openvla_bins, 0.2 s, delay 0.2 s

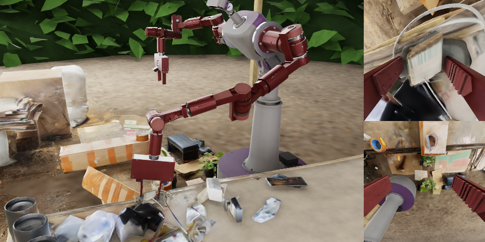R -126 -255 2224, 0 94 35, -33 -33 88, 92. L -126 288 1393, -12 93 33, 99 9 10, 59. Camera 1058, 0 -94 -34

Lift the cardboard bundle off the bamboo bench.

128 128 128 128 128 128 255 128 128 128 128 128 128 115
